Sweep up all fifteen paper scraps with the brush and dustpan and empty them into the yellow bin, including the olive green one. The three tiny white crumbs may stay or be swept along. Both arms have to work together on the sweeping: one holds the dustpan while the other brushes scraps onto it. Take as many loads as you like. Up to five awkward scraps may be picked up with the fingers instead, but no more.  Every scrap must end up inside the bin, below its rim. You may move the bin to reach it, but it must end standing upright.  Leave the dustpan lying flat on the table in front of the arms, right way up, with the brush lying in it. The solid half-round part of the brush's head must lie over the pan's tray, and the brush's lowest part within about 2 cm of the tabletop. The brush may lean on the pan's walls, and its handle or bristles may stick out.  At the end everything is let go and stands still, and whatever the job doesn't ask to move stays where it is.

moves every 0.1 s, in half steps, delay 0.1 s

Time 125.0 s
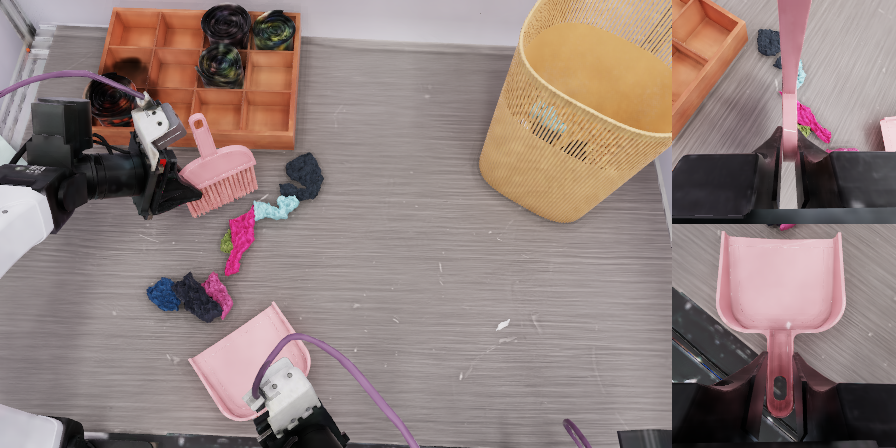C566 R490699268452562562579500561025 L458687344578551536550484415010

R497518500492502484490 L437510414485506486491
R508510509485502476490 L438510412485504486491
R504498515482502477490 L444512418488502486491
R501492518481504479490 L446512422490500487491
R499490522486504485490 L456522438494498488491
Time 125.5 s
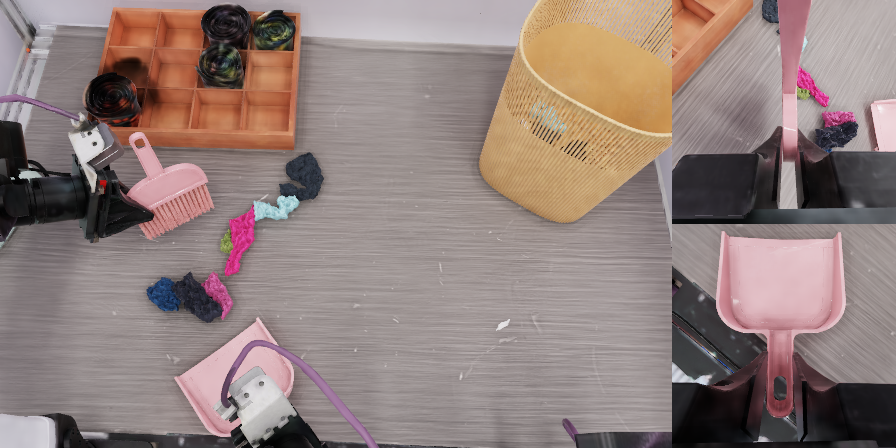C566 R485701266454568557578500562025 L441688336579549537552479417010

R495490524491506488490 L464528451497496490491
R500494520497504490490 L485540464499498492491
R502498514499504492490 L499546474499500492491
R504504511500502493490 L510548480499502492491
R500506513500500493490 L513550482496502492491
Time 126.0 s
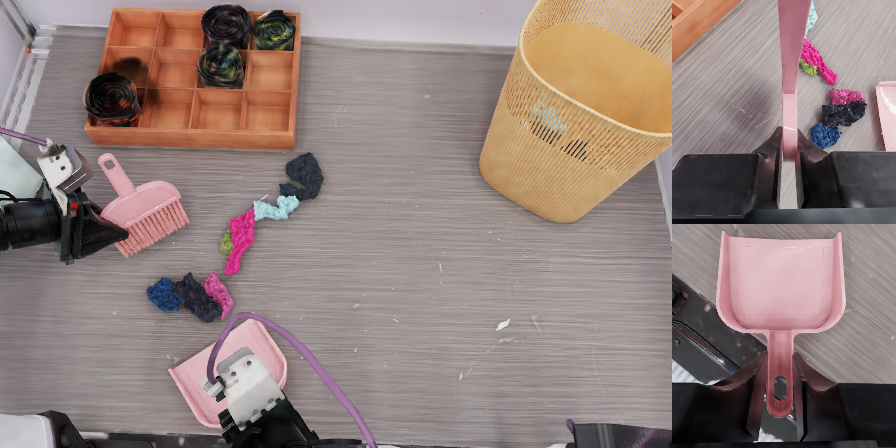C566 R483699268457572555579502561025 L433694332577549541556479420010

R496510515 L514546481494502491491
R494514518 L514540481494502491491
R493516520 L515534479494502491491
R490516520 L515532476494502491491
R496516519502500497490 L516526475492502491491
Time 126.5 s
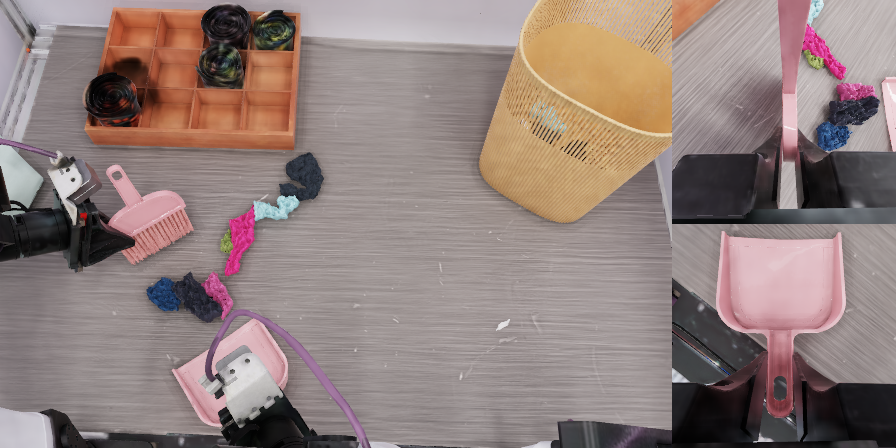C566 R483702269458573554580501561025 L433701332577549541556478420010

R503516520502502494490 L516522472490502490491
R507514518500502493490 L515516474490502490491
R509514514502500491490 L515514474490502490491
R510512513502500491490 L515512474490502490491
R510512510502500491490 L516510475492502491491
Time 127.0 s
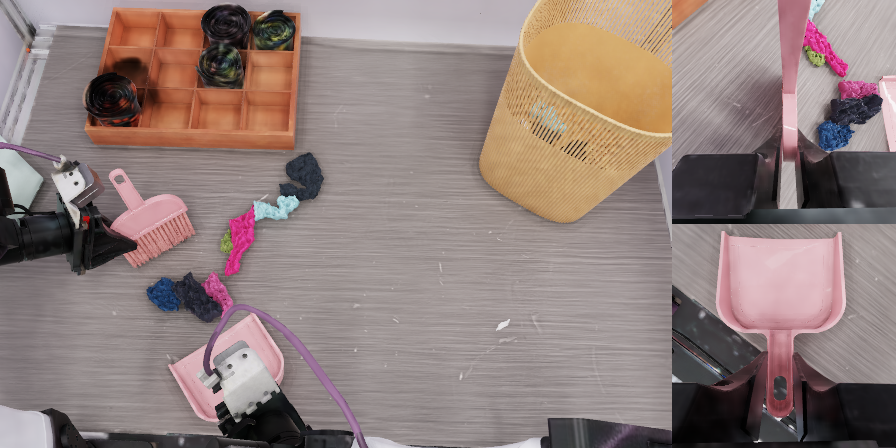C566 R482702270458573554580502560025 L433703331577549540556477420010

R510512510502500491490 L516510475492502491491
R510512510502500491490 L516510475493502490491
R511512508500500493490 L514508478494502491491
R510508507500502493490 L511502486495502494491
R508504503 L506502492
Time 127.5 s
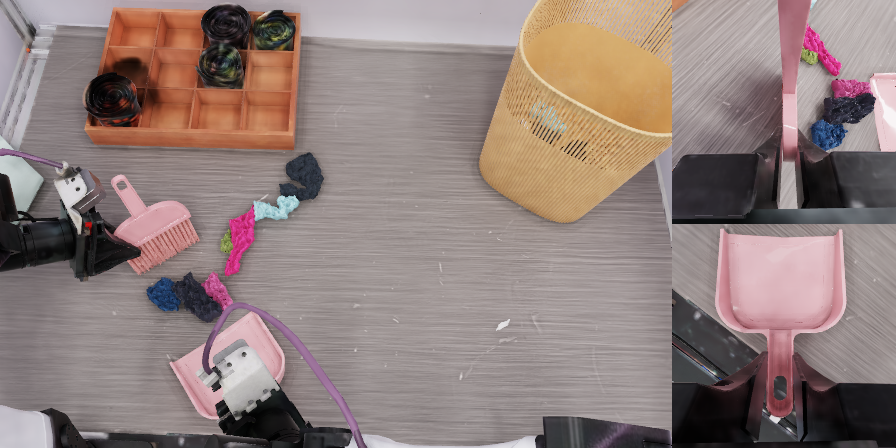C566 R482703271459573554580500560025 L435704329579547539555474421010

R507504500 L502500494
R507502500 L502500494
R506502499 L502500494
R506502499
R507502500
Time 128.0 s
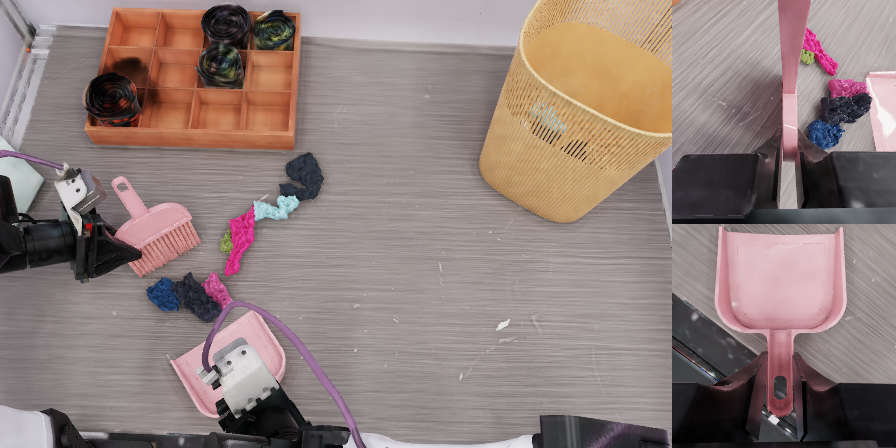C566 R482704271460573555580500560025 L435704328580547538554472421010

R507502500
R506502499
R506502499
R506502499
R504502501
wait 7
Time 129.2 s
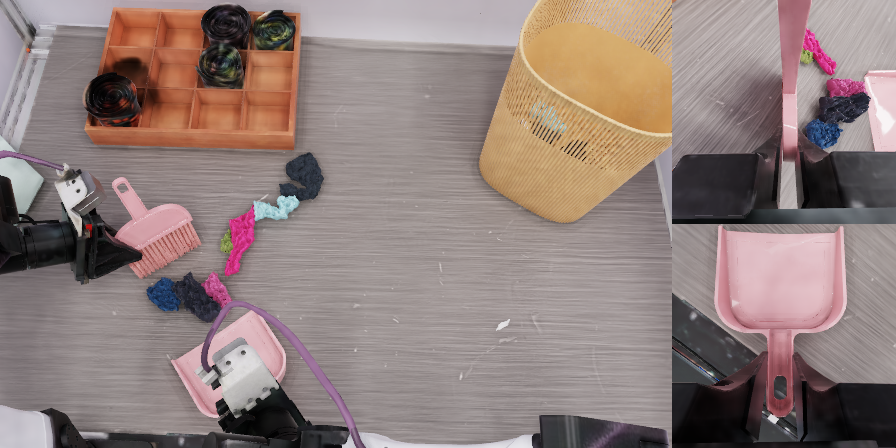C566 R482704271460574554580499560025 L435704328580547538554472421010

hold
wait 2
L505506496502496501491
R497502500497500500490 L513514490502494501491
L532514464500492500491
L545514439497492500491
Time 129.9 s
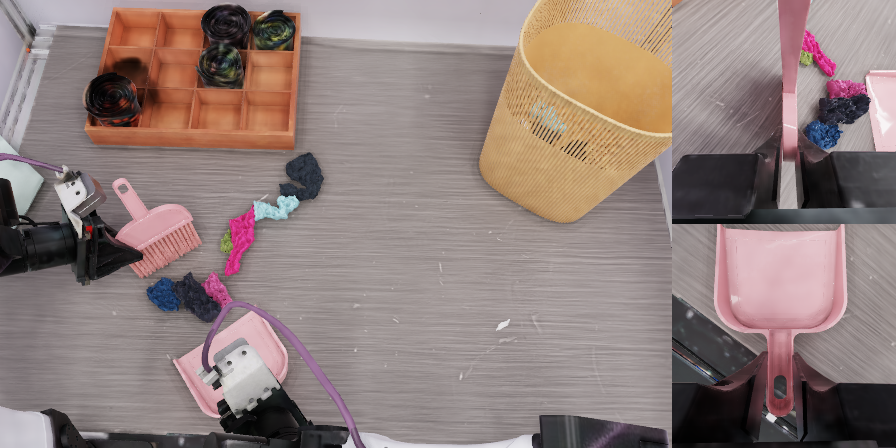C566 R483704271461574554580498560025 L436704327580546540555474421010

L554514423492494501491
L550514425488494503491
L540512440488494506491
L533512449490492507491
R496500499 L533512449489492504491
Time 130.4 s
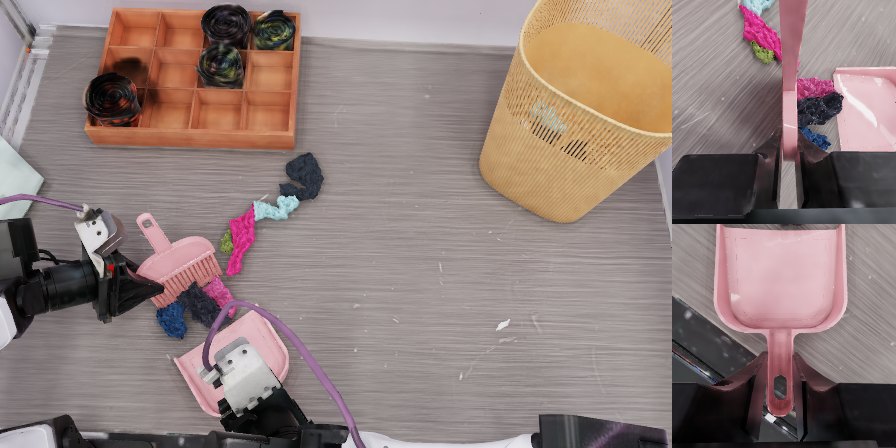C566 R483704271462575554580498560025 L445704315580545541555474420010

R496500499 L538514439483494500491
R492498501 L540514435479496495491
R490496503 L541514431474500491491
R486494505504500505490 L545516426471500489492
R486492505502500507490 L548516421468502486492
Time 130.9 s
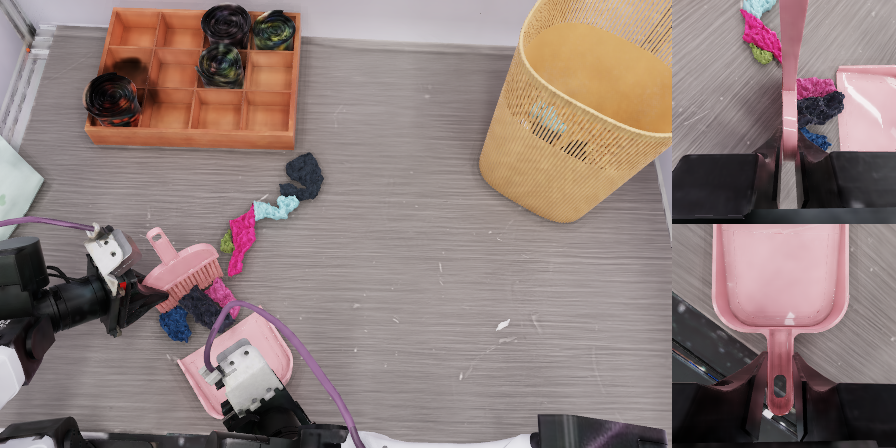C566 R484705270463577553580497560025 L447702312574547549560486422010

R485490506502500507490 L552518417465504484492
R482488507504500508490 L554520413461506481492
R480488507506500509490 L555524409458506479492
R477486508504500511490 L556524404457508478491
R476484509506500512490 L558526398457510478491
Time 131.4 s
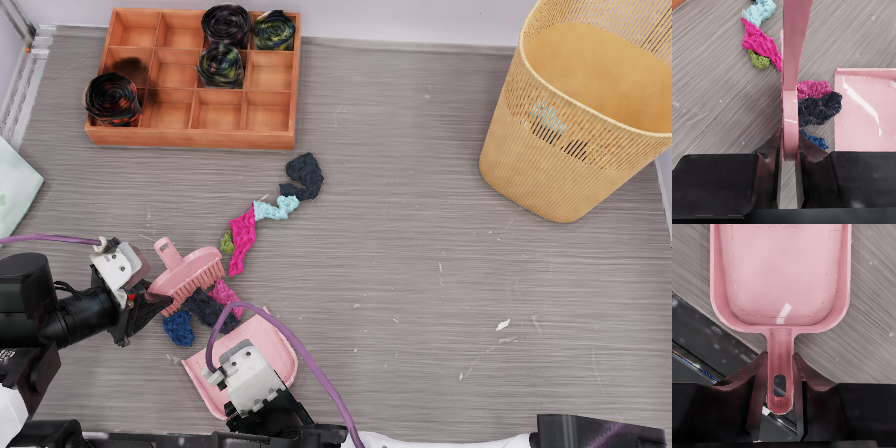C566 R486706270466578552580496560025 L450700309570546555564494423010

R473484510506498512490 L560528395454512478491
R470482510506498515490 L561532394454518478491
R469482512506498515490 L560536392451524479491
R475482507506500512490 L528520441471510489491
R480482503504500511490 L509510474486502495491
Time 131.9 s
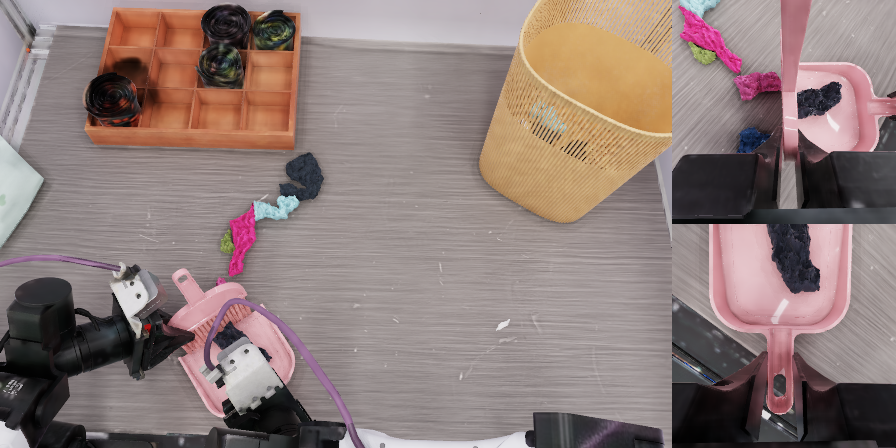C566 R485706271464577552580496560025 L459701296579546541555478419010

R488486503504502508490 L498502496498508496491
R492486504502502507490 L492500504504516498491
R498486503 L475488531501512498491
R500486503503502502490 L457472558500504500491
R500484503 L456458569503496502491
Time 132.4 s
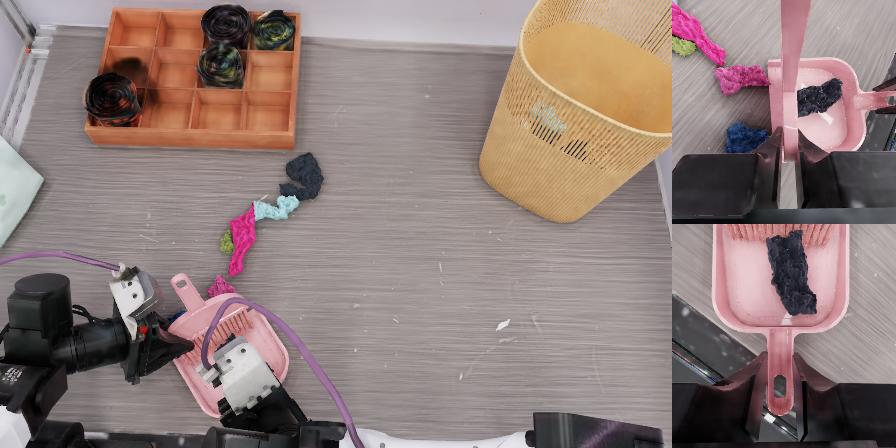C566 R483705271462576552580498560025 L457702295582546534550471419010

R500482503 L464452568508492503491
R500484500 L483462540509496504491
R501484498 L493472522510498503491
R504488498 L495484514506498502491
R505490496 L496490512506498502491
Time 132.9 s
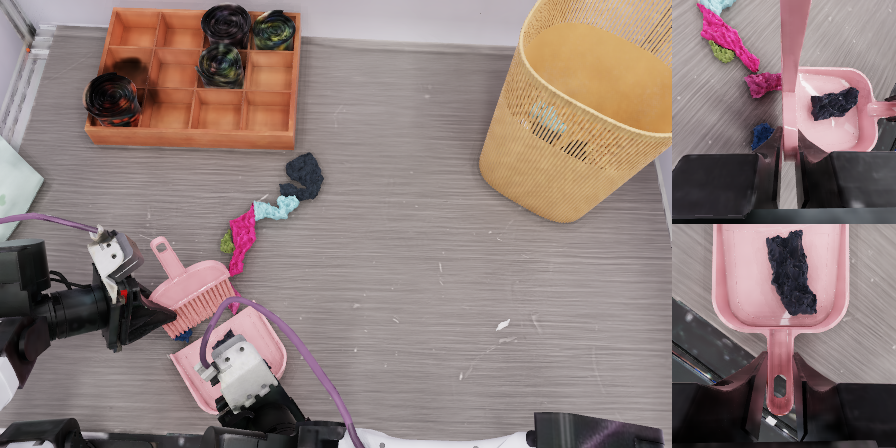C566 R482704272461575554580498560025 L452697303580547537554470421010

R505490496 L496490512506498502491
R505490496 L495488514506498502491
R507490498 L495490514506498502491
R507492498 L496490512506498502491
R507494498 L498494509
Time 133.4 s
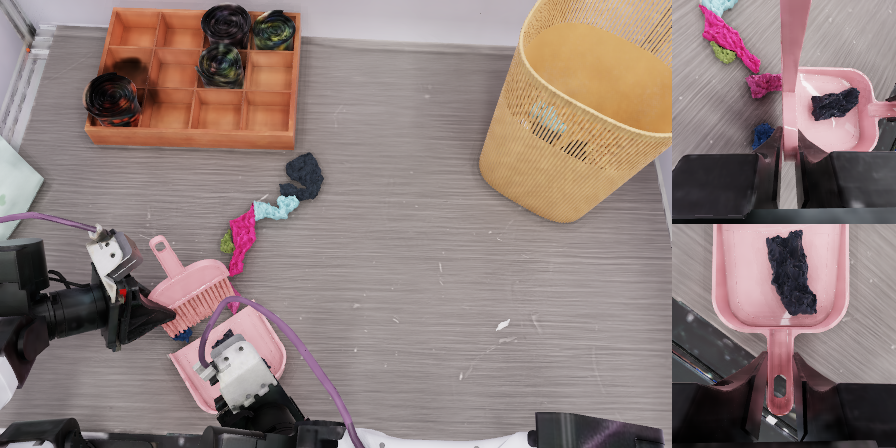C566 R482704272462575554580498560025 L452697304580547537554470421010

R504496498 L498496506
L498498506
L498500506
L499500504
L499502504
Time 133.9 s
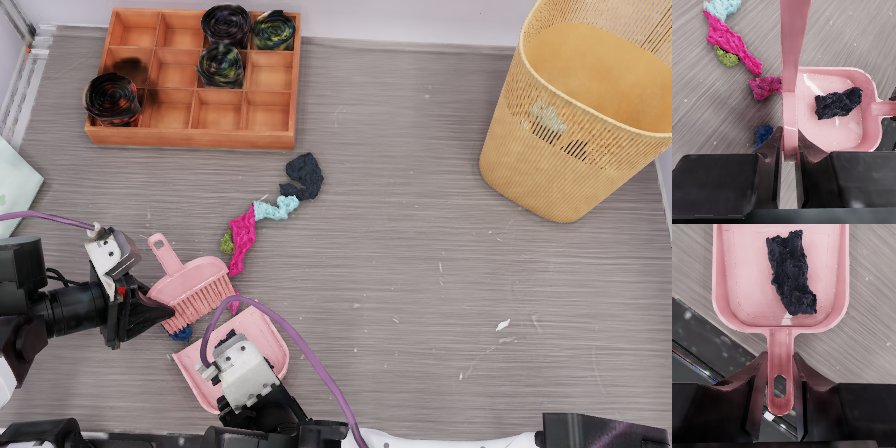C566 R483703272462575554580497560025 L452696304580547538554472421010

hold
hold
hold
hold
hold
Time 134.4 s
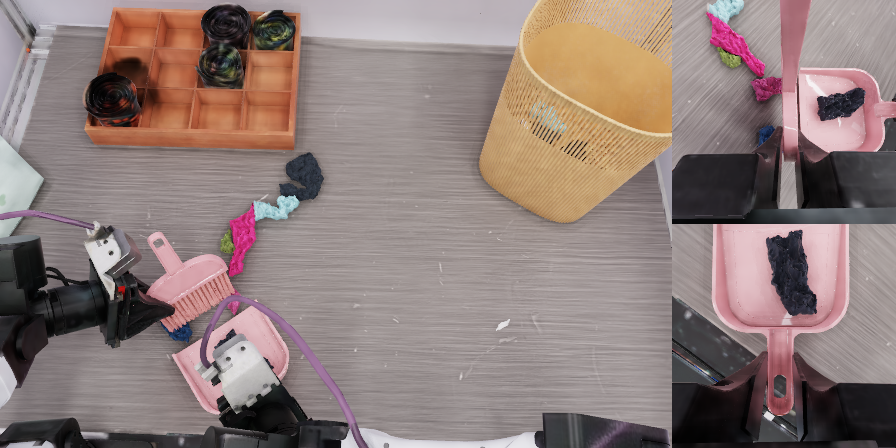C566 R483703272462575554580497560025 L452696305579547539555473421010

hold
hold
L491504496490488503491
L483506492484474505491
L470498490483456510491
L462492484483442512491
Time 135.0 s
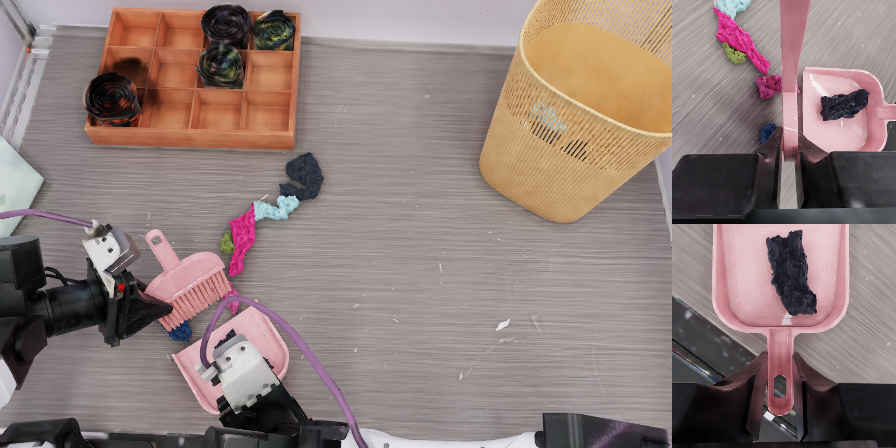C566 R483703272462575554580497560025 L450695306576549543560473425010

L457500478488432513491
L454514471488426513492
L454532468485428514492
L447538473485430514492
R499486492499492502490 L440540480485428514492
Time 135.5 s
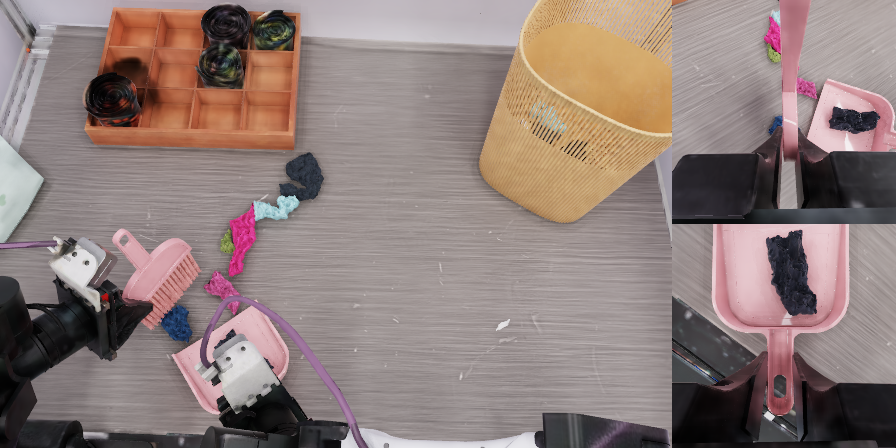C566 R483703272462575554580498560025 L445688304553549569584483448010

R500474483500484500490 L435538484491426516491
R512470494502466504490 L434530486496424515492
R524474505502448507490 L430524488502424514491
R552498524503440502490 L427518491505422514491
R571520535504440498490 L423514493508422513492
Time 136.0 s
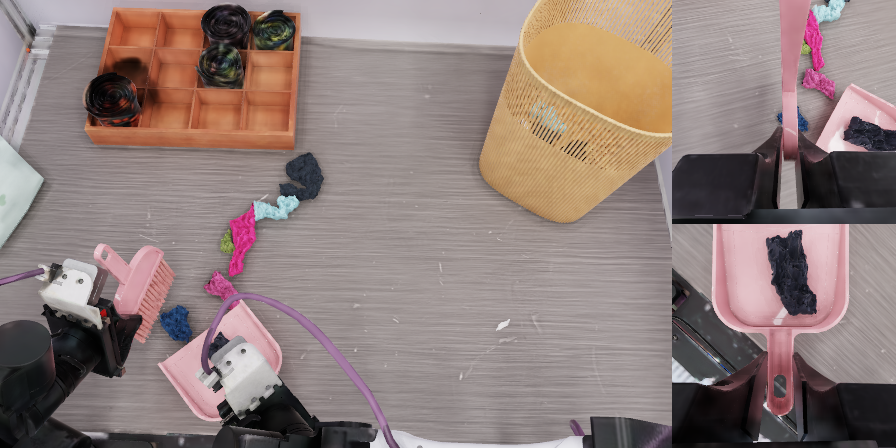C566 R484697271451572549572501569025 L441689300528551581596487475010

R575532536504440495490 L426508492509424512492
R571534528504436495490 L428500494513424510491
R565528530503444500490 L441492496517430508492
R558526533505452504490 L456482499521436505492
R539532524502470504490 L475506504519452501492
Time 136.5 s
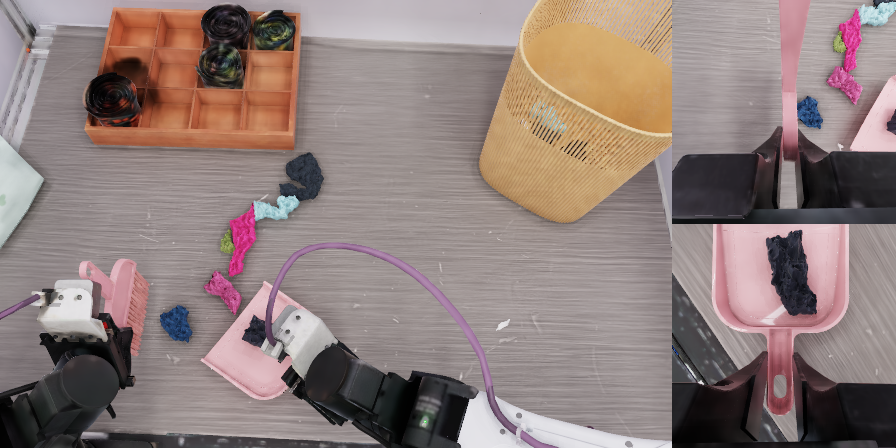C566 R501699282442572539555499584025 L437691296502552585600492502010

R523542512500486503490 L491534506516466499492
R508546499498490499490 L488552506512480501492
R503546490497492498490 L484562505510490507492
R506546489494492495490 L474552505509494514492
R511550486493492492490 L469540505509496519491
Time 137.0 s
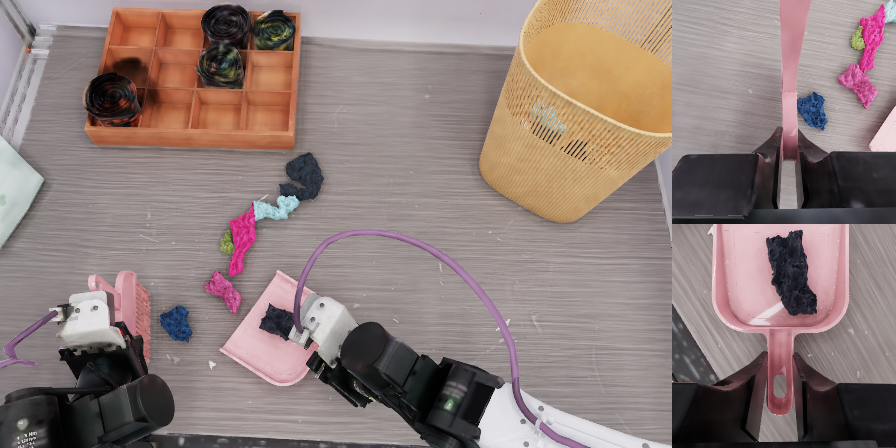C566 R506702287440570538552498585025 L438699295492552585599493514010

R511544486492492494490 L469524505510496517492
R508538486494492495490 L471512506508496516491
R507532488494492495520 L488508509511494508491
R504530488495492496520 L506508512512492501491
R506532489494492495518 L522508514512492501491
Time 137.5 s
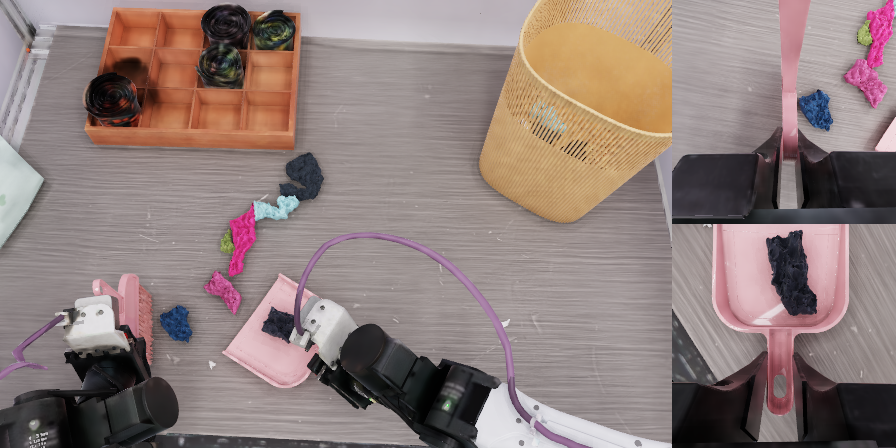C566 R506704287440570538552498585034 L438703295491552585599493515010

R507534488494492495500 L535506516512494501491
R500522493498492503500 L542502514509496502491
R490504500505494514500 L549498511504496501491
R485488506512496521500 L551498508
R481478509515498526500 L551498508503498500491
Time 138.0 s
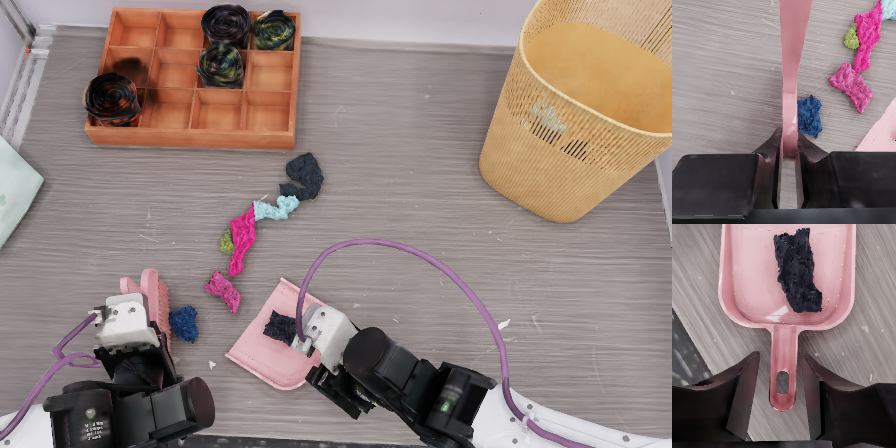C566 R506708285438570535549500587044 L446704298487549586599497517010

R484474508517500528500 L548498509
R485472506516500529500 L545500506502500501492
R486470509516500529500 L536502505500500503492
R487470510516500529500 L528502503501502506491
R488472506514500528500 L513502500
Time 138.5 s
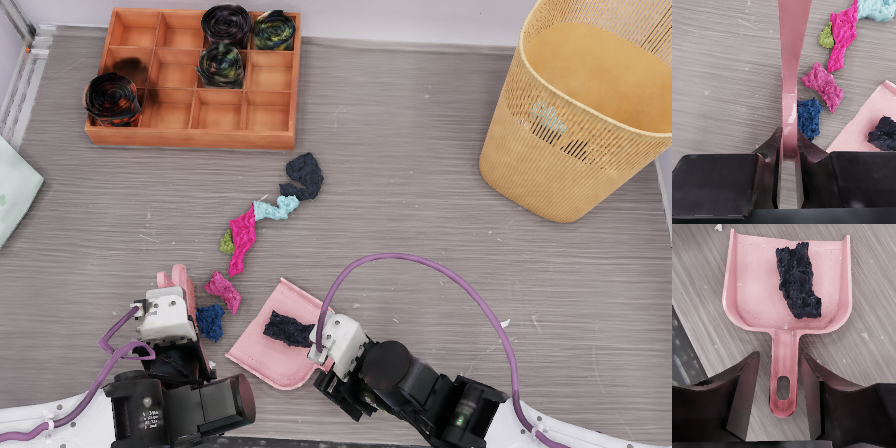C566 R506708285430560539549500587044 L455704299486549586599499517010

R491474506515500526500
R499488502510500517500 L478500493498506513492
R507500498506500509500 L457498488495510524492
R503496500502500507500 L457472491493524522492
R500492500504500505500 L455450497494536525492
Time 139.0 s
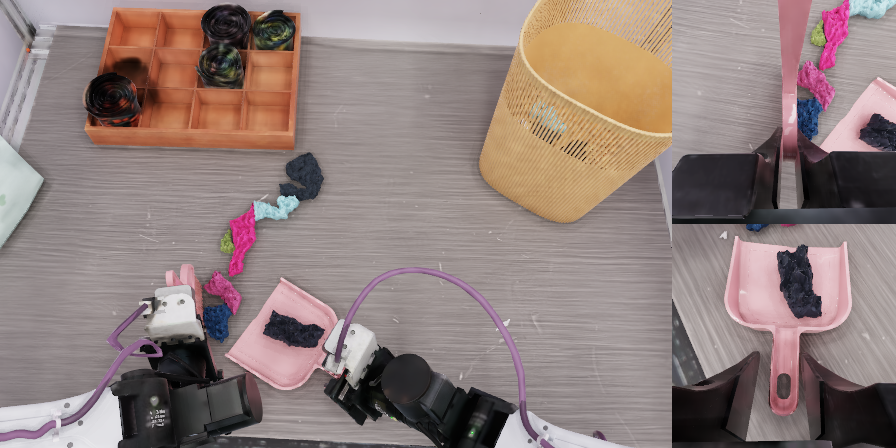C566 R507709284426553542549500587044 L457703299489551585599499514010

R498488503504500505500 L464436511500552520492
R495488504504500505500 L472438524504560518492
R498490503 L481468529509562519492
R498490503 L494488528509564519492
R499492502 L503508522507564520492
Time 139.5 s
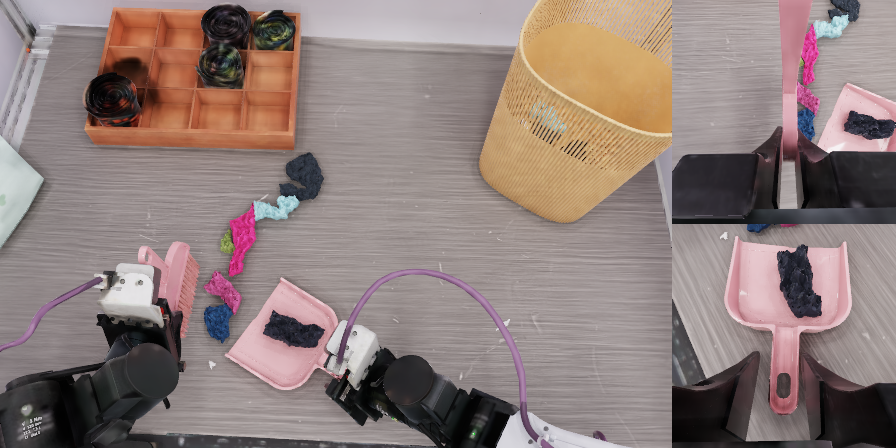C566 R507709285425552542549500587044 L454688302514548586599492488010

R499494502 L507512520506562515492
L513506520507562510492
L516502519510562507492
L515500521511560506492
L513498520510556503492
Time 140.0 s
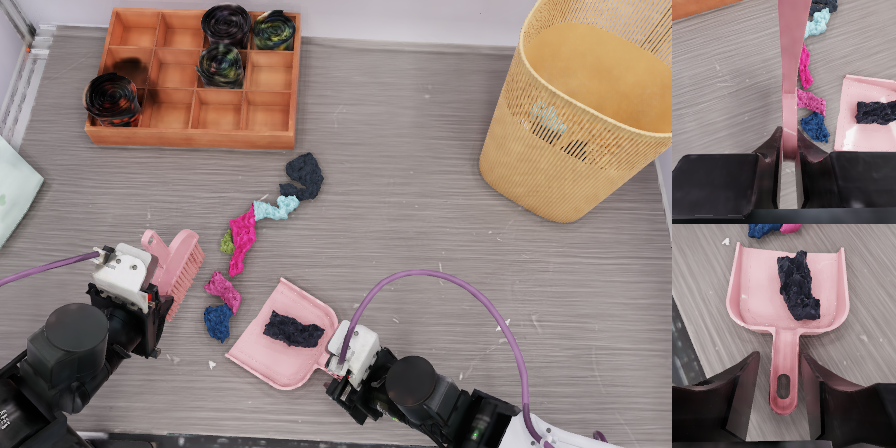C566 R507707285425550543549500587044 L451689307534549580593497462010

L507500520509546502492
L505504521506538502492
L497508518503522502492
L489504519503508502492
L494496515507504500491
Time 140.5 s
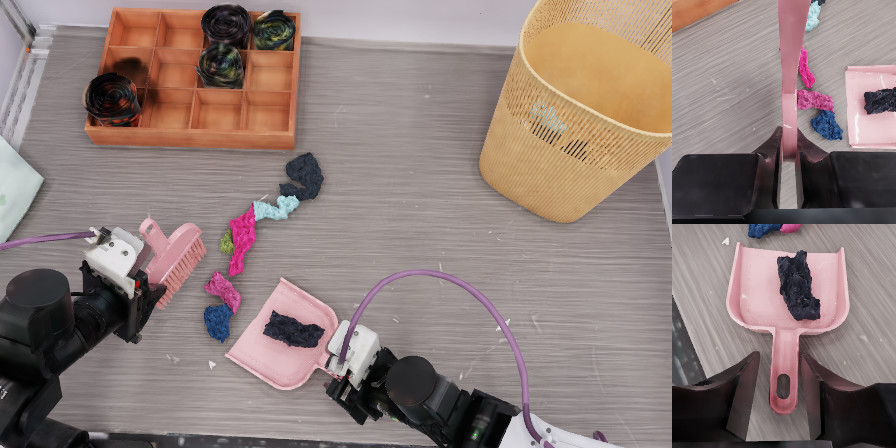C566 R507707285425550543549500587044 L448691311546551573586497448010

L498490513507502500492
L500490510507502500492
L501490508507502500492
L500490510507502500491
L500488510507502500492
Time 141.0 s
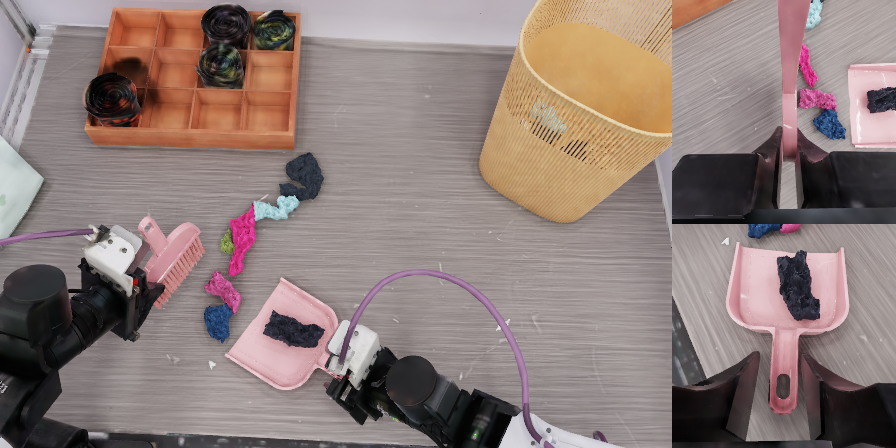C566 R507707285425550543549500587044 L447691312546551573585497448010

L501490508507502500492
L500492507507500500492
L499494504
hold
hold
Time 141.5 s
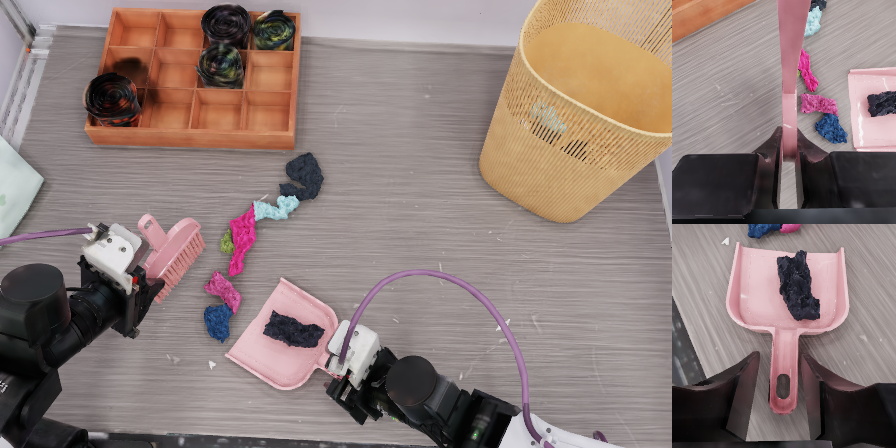C566 R507707285425550543549500587044 L448690313547548574585499447010

hold
L498504499
L498506499
L498506499
L498506499
L498506499
L498506499
L498506499
L498506499
L500506497
L500506497
L500504497
hold
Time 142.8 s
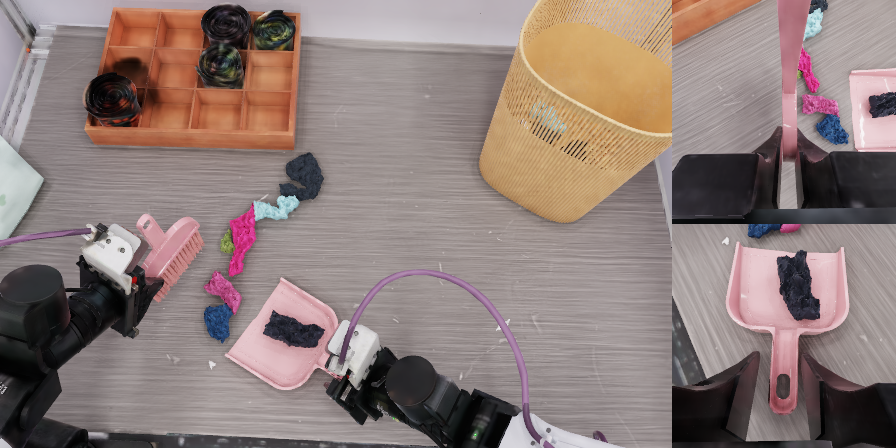C566 R507708285425550543549500587044 L447690313546548575585500448010

hold
hold
R500500500500500500460
R500500500500500500460
R500500500500500500469
R501500498499500502476
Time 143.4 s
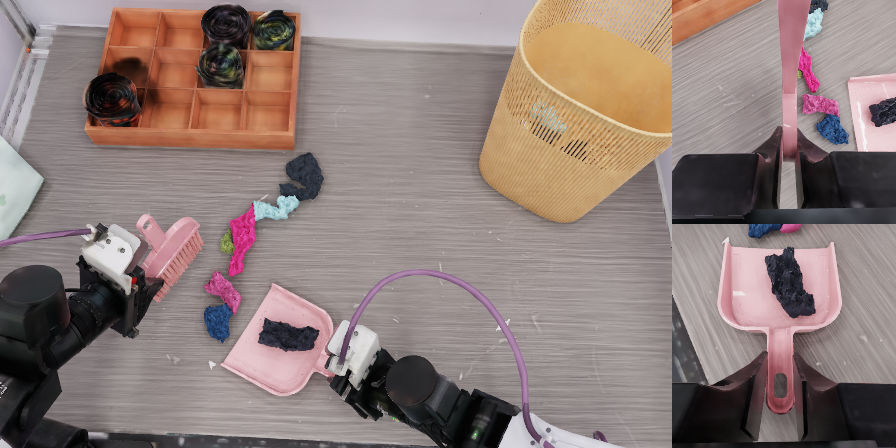C566 R507708285425550542549500587025 L447690313546548575585500448010

R500498500499500502476
R500498500500500500476
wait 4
R505504496496502495490
R512510494494502488490
R512506491492502487490 L502504504504502498491
R509502492491502486490 L503508510510502497491
R505498494491502486490 L501530506510502497491
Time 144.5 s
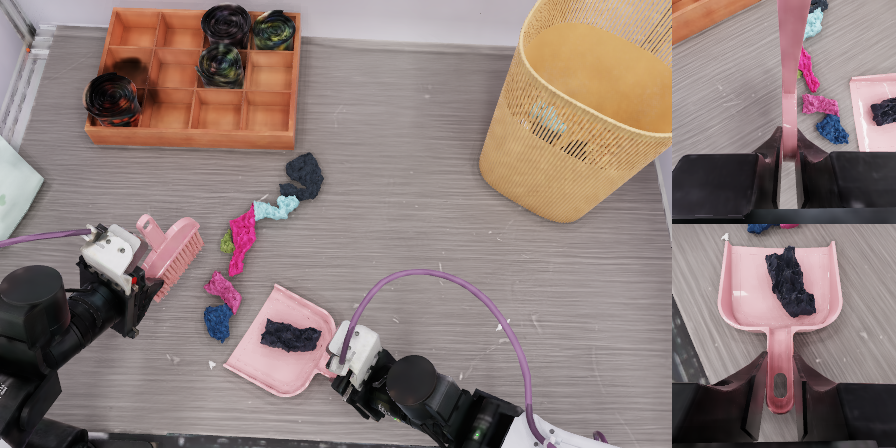C566 R507708284425551542549500587025 L447690313546548575585500448010

R502494494492502487490 L502542504511502496491
R499490494494502488490 L500542503510502497491
R496488495496502489490 L501538506510502497491
R491488498496502492490 L501522506507502498491
R486488499 L501514506503502500491
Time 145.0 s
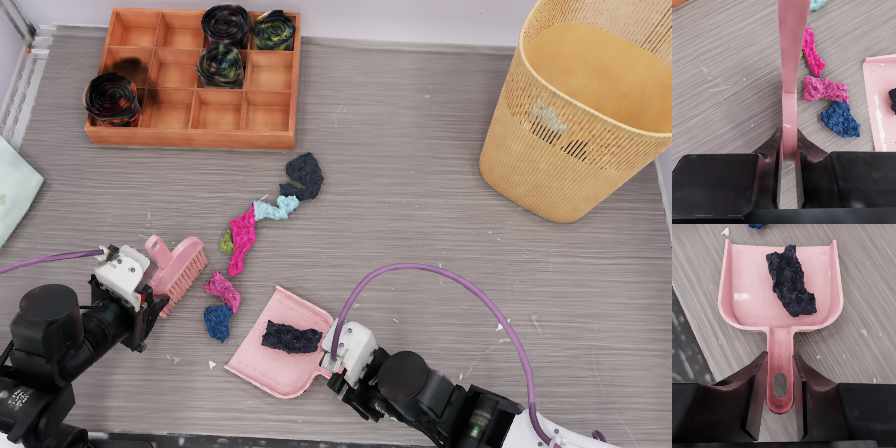C566 R507706284428557540549500587025 L447702311546550574585499448010

R487490500 L501502506
R487492500 L502500504
R492492501
R493492502
R493492502
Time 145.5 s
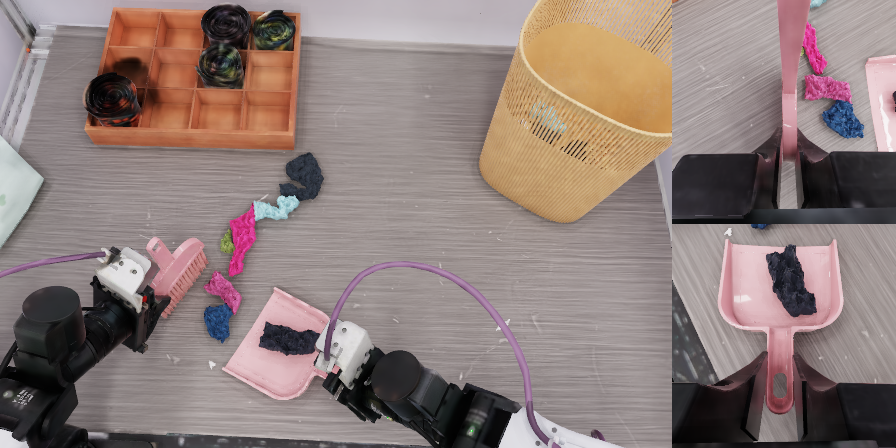C566 R506706283429558540549500587025 L447703311546549574585499448010

R493492502
R493494502
R495496504
R496496502
R498496503
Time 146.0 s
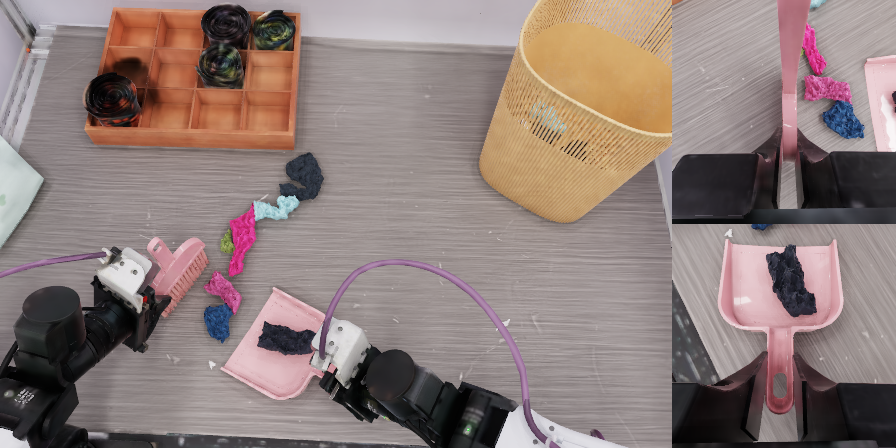C566 R506705283430559540549500587025 L447704311546549574585499447010

R498498503
hold
R499498502
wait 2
R502502504498496496490 L498504499498492499491
R505508504494494488490 L498510499497484500491
R506504512496496492490 L506508495498482499491
R505500516498498496490 L517508488498482499491
R508504509 L523506482497486498491
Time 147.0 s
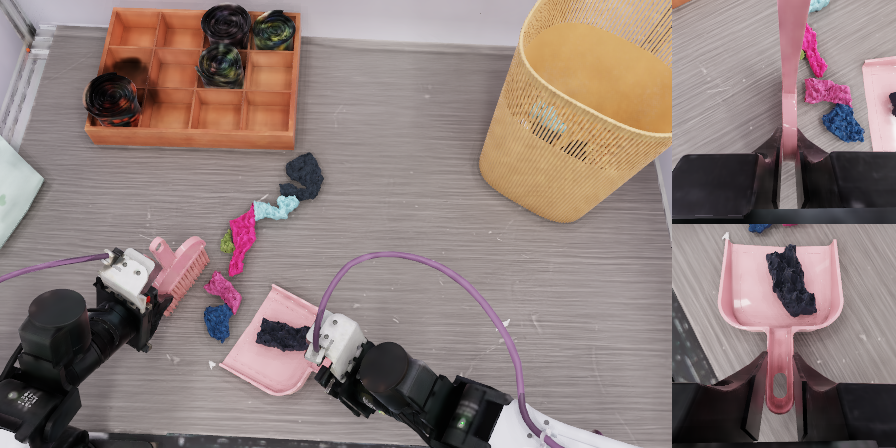C566 R505705285431561540550500587025 L448703311544548576586501449010

R506502502 L524506481497488498491
R502502497500494497490 L523504482497488498491
R502504497500494497490 L522504484498486499491
R502504497500494497490 L524502485500488497491
R502502497500494497490 L523500489501486496491
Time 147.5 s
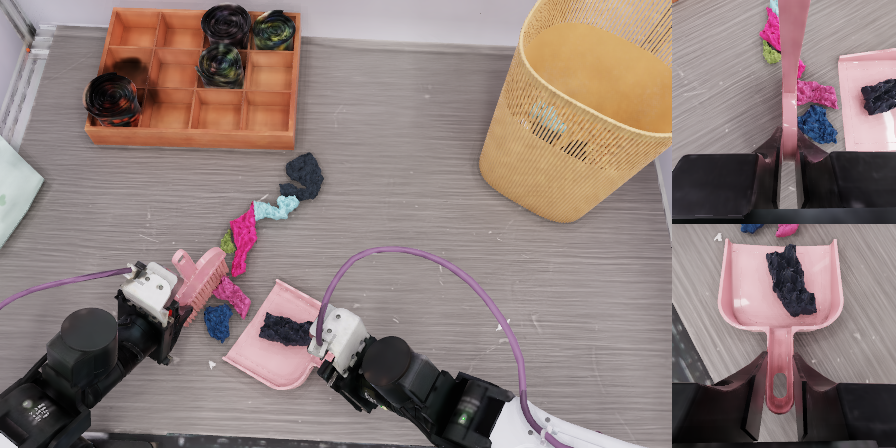C566 R506705286432561540551500586025 L456703307546547575585500448010

R502504497 L525498493501486496491
R502504497 L529496494501488496491
R501504496 L532494494499488494491
R501504496 L533494492498490496491
R501504496 L536490489495490496491
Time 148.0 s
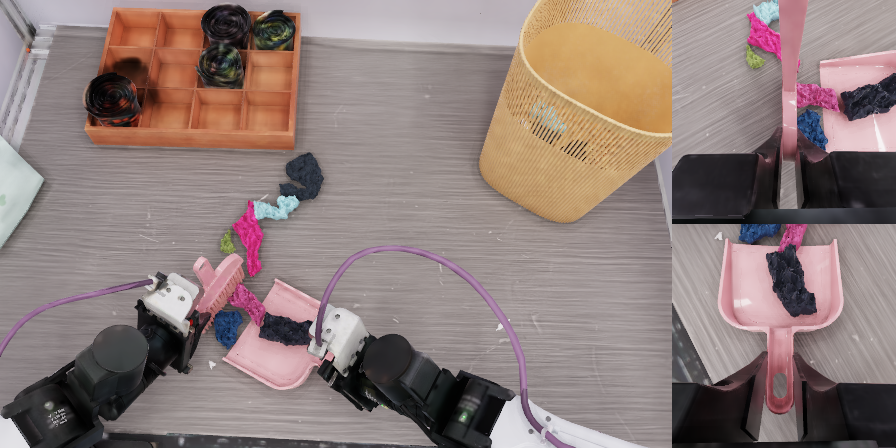C566 R506704286431561540549499587025 L462703305545545577586500449010

R502504497 L537488487495492496491
R502504497 L536488485495492496491
R502504497 L535488483497490498491
R502504497 L537486480497492498491
R502504497 L540484480498492499491
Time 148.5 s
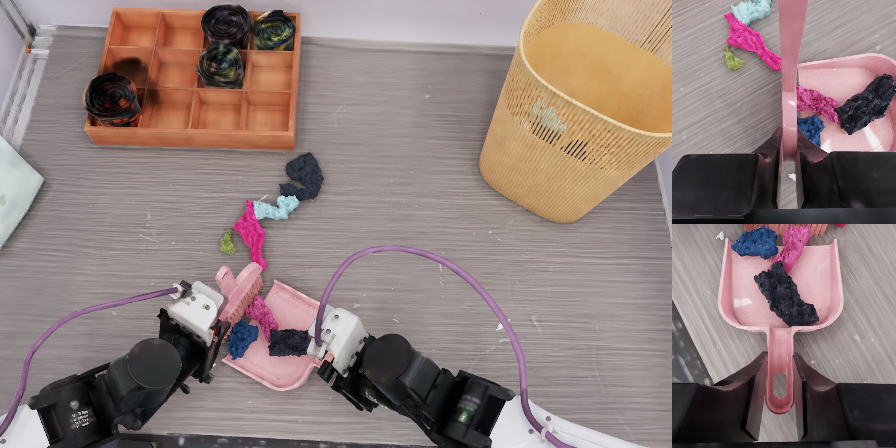C566 R506704286431561539549499587025 L470703301546547576586500448010

R504504498 L538484479498498499491
R503502500 L538486476497502500491
R502498501 L529486481
R500494500 L519490484
R499492502 L514494488
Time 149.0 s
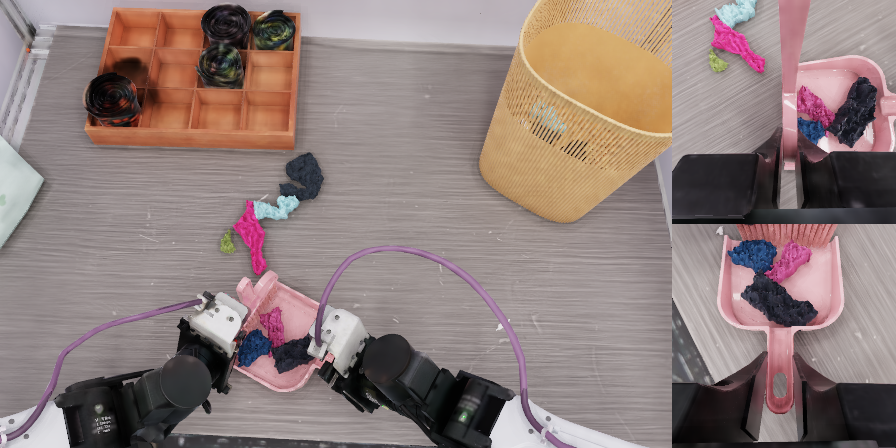C566 R506705286432562539549500587025 L475703298544548576586503448010

R499492502 L513494490
R499492502 L513494490
R498492503 L511494488
R498492503 L510494490
R499492504 L506496492
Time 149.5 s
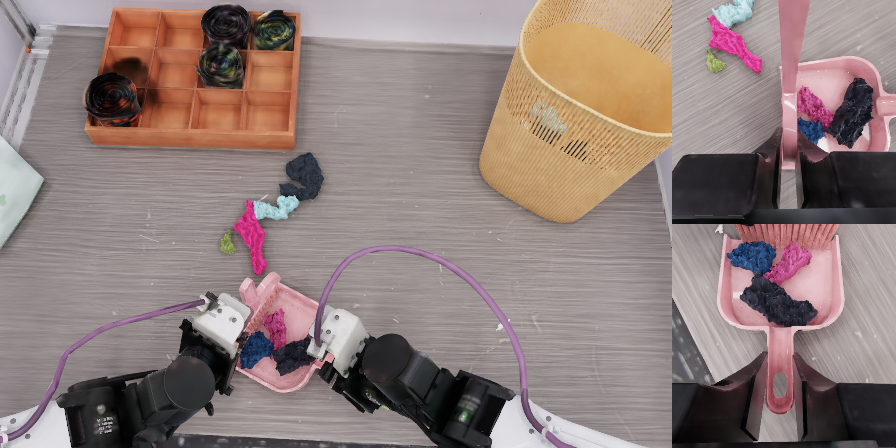C566 R506705286432563538549500587025 L476702298545548575585502448010

R498492503
R498494503 L496500502
R496494502 L495500504
R496494505 L495500504
R496494505 L495500504
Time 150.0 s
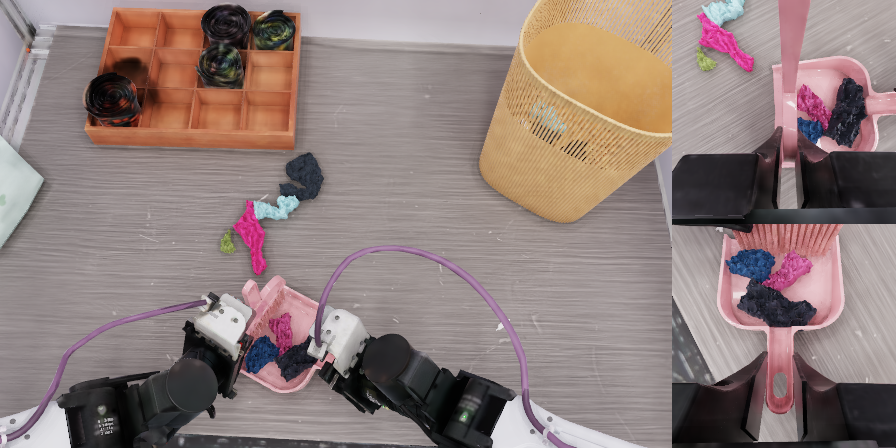C566 R507705285432563538549500587025 L477702296547549574585498447010

R496494505 L495500504
R496494502 L495500504
R496494502 L495502504
R496494502 L495500504
R496494502 L496500502
R496494502
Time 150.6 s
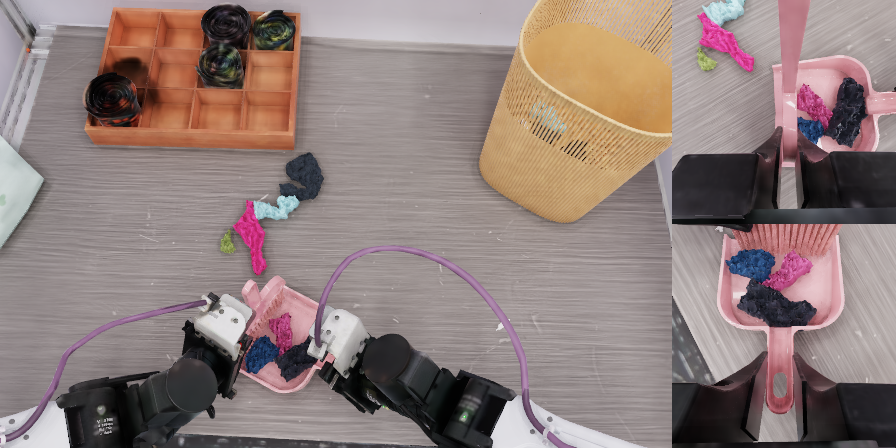C566 R507705285432563538549500587025 L477702296547549574585499447010

R496494502
R496494502
R496494502
R496494502
R496494502
R496496502
R496496502
R496496502
R496496502 L478516496496510512492
R496496502 L456532489489518524492
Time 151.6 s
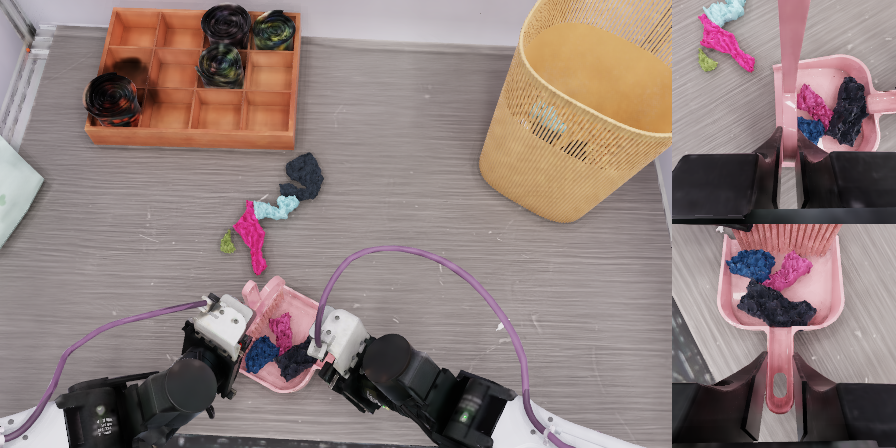C566 R507705285432563538549500587025 L477702296547549574585500447010

R496496502 L445494494488526523492
L444456496487530518492
R491484506506500512490 L481418523494546505492
R484472511511500523490 L529386551502560494491
R487468508516500532490 L541412583504574495492
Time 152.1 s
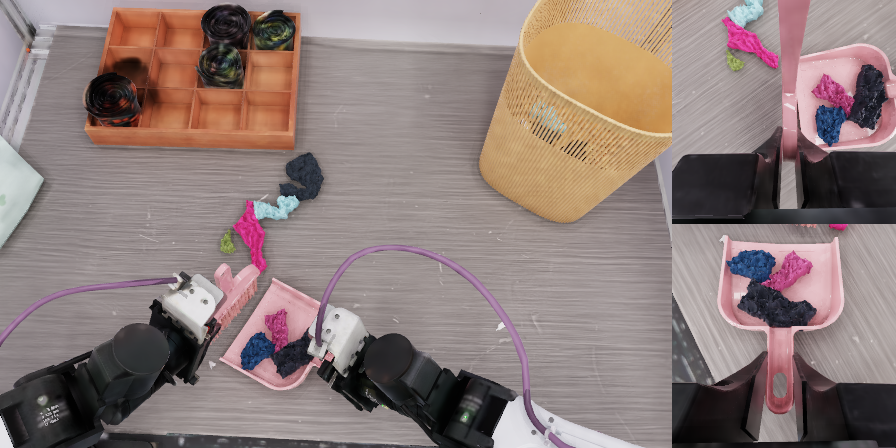C566 R505702287429559540549499587025 L467693301549553569580503440010

R497478500519500534490 L540448594503584500492
R517510488515500526490 L521476605501590496492
R524522485512500521490 L511480616502594487491
R538538483502502507490 L502476628507592478492
R550550483494506491490 L495472638513586470492
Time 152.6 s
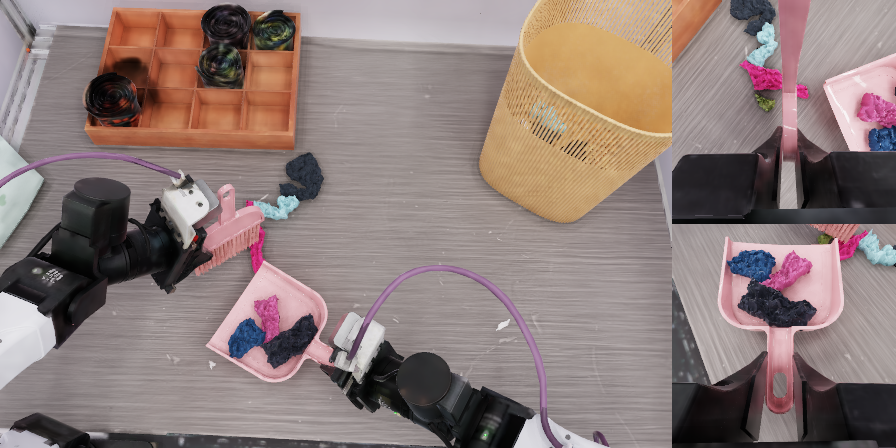C566 R505698287420539546549499587025 L463690326564562545558499419010

R560512510492518484490 L494478625514572468491
R568480533491530481490 L493486607513558470492
R576448556493540482490 L498486573511538476491
R573420569497544488490 L499482554507520480492
R577420567496546489490 L506478522505512484492
